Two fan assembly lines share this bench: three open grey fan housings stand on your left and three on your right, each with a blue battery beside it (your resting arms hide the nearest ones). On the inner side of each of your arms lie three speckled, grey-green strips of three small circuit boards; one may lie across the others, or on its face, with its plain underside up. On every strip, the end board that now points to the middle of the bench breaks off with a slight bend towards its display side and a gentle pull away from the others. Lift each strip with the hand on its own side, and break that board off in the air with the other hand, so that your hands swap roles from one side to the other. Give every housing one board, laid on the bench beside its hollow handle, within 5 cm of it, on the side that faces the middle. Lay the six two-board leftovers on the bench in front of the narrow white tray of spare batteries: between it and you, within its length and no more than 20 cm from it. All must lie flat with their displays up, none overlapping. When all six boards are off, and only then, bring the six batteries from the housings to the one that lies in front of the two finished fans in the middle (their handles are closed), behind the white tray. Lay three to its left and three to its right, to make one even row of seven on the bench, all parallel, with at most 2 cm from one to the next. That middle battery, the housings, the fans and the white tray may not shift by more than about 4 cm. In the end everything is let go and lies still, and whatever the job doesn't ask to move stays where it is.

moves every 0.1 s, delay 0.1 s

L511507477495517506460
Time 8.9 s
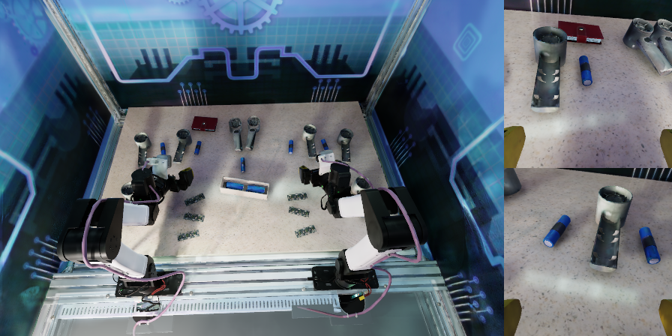C557 R558708387481543588597495523096 L433705382531537588595483474096

L521514454490535512460
L522508440490546515476
L522502435492551515500
L519510440491554516500
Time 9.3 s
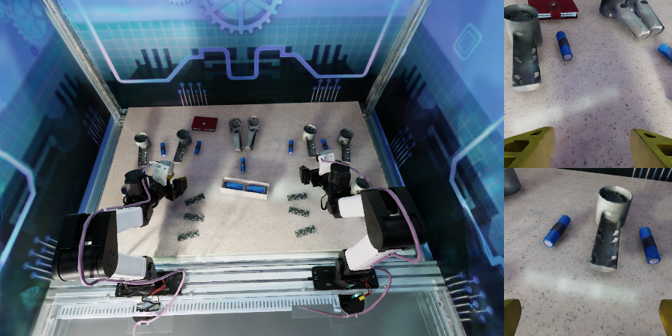C557 R558708387481543588597495523096 L435708373546548575587490453054

L516520443490557517500
L511524459491547515500
L508523472494536511500
L507511479497523505500
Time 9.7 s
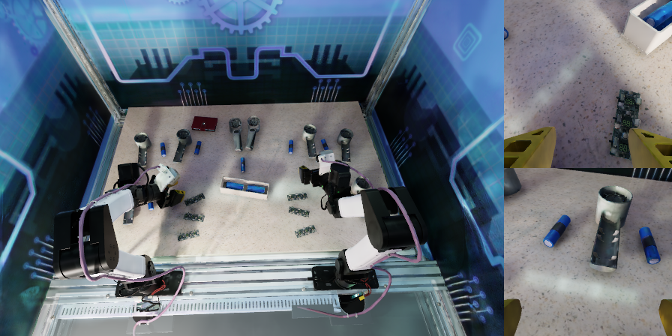C557 R558708387481543588597495523096 L436713363562565545559499419053

L506500486500515501500
L506495491500509498500
L505494494499506497500
L505494496499504496500
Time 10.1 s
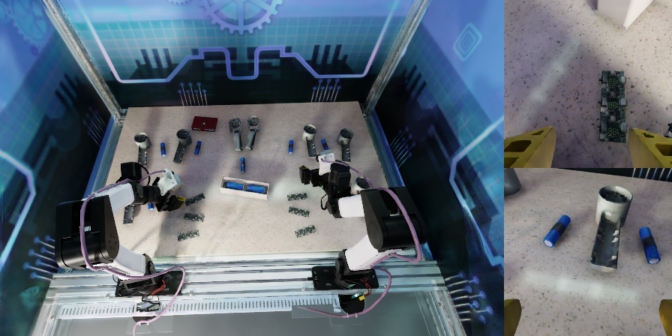C557 R558708387481543588597495523096 L437716360563569536547502412053

L505494496499503496500
L505495496498502496500
L504496497498501496500
L502497499
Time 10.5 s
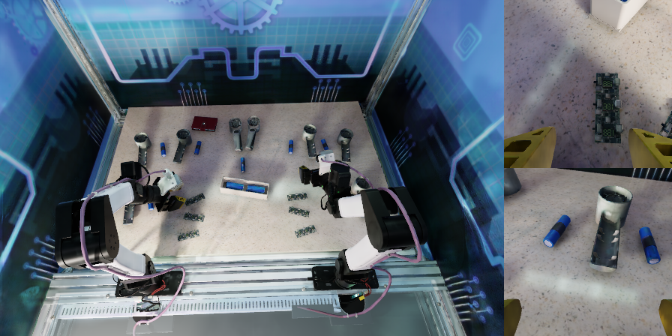C557 R558708387481543588597495523096 L438715359565568533545501411053

hold
hold
hold
hold
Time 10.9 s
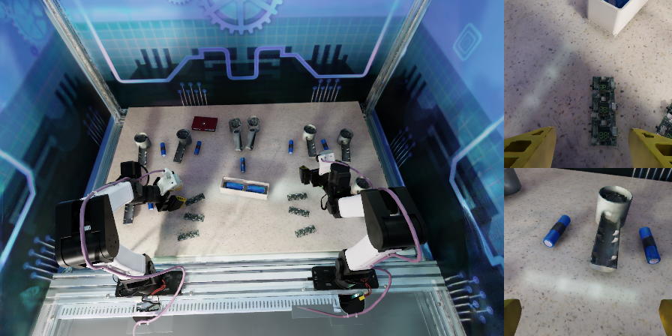C557 R558708387481543588597495523096 L438715359567567533545499410053

L506505501502500501490
L512510501504501501490
L512516499503501501495
L509520497
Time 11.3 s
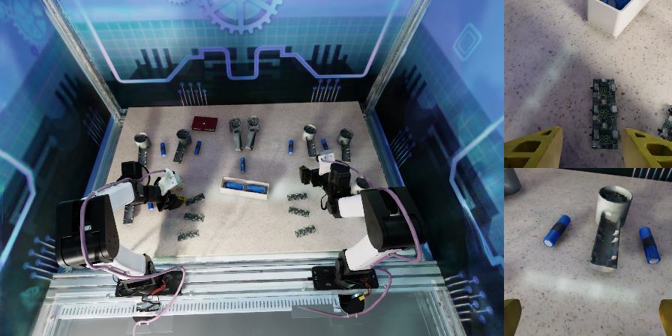C557 R558708387481543588597495523096 L440716359567566533543501410043

L503521499
L502520500501499501500
L502519500
L502517499
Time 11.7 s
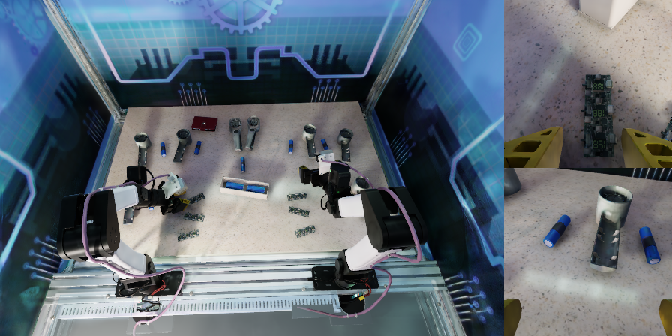C557 R558708387481543588597495523096 L441721358568566532543500410043

L502515498500500501500
L502513498
L502511497
L502508496500500501500
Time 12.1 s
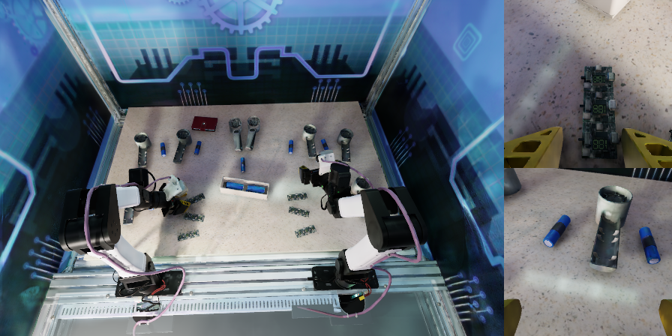C557 R558708387481543588597495523096 L441724358568566531543499410043

L502507496
L502507496
L502506496
L502505496
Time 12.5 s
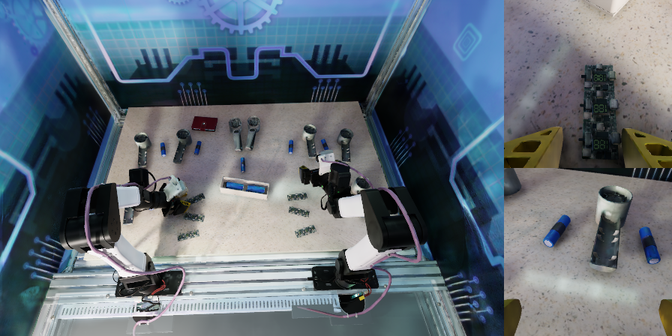C557 R558708387481543588597495523096 L441725358568566531543498410043

L502505496500500501495
L502504497500500501495
R502511488488511499460 L502504497500500501493
R504522475477522497460 L501504496
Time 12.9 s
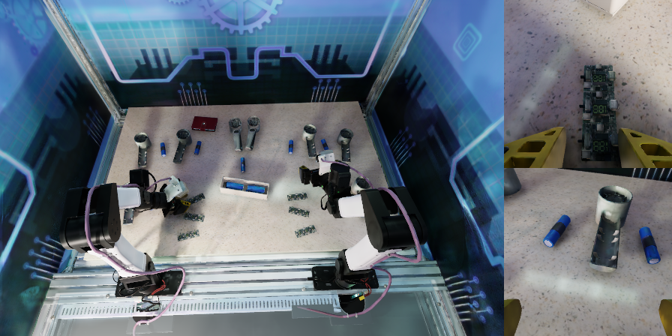C557 R558709387482544588597495523086 L441725358568566532543500410038

R493512470473528498476 L500503496498499501493
R488494472476531498495 L499503496497499502500
R481485472476531500500 L499503497498499502485
R479487467473531500500 L498502498498499502487
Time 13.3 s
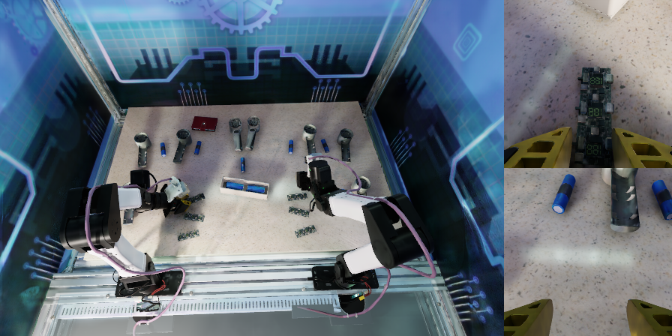C557 R547709380497566576600498506052 L442725358569565533542501409026

R478492459469532502500 L498494490493498501492
R476497453465533502500 L499485482488498501493
R474501445460535503500 L497462489488493501493
R472500439456537504500 L495440503493488501490
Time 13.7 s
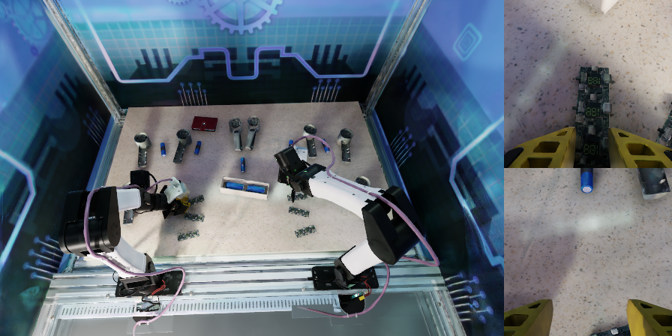C557 R531704373507584554598503482052 L441724353566569528545493411025

R466494438456539508500 L517432515504484501490
R460490437455540511500 L540437515510481501490
R451489442458538516500 L564455500509481497490
R444489447460536521500 L571467497509477494490
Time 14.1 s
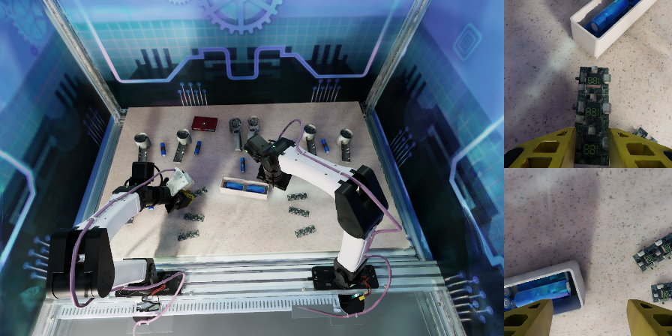C557 R516701365505597523589506454052 L451707353561571536552499414025

R448494453464534523500 L574483495508478492490
R452499460467531525500 L577490496508479489490
R472504467474524517500 L563498494506487491490
R485507474481516511500 L550503493504494494490
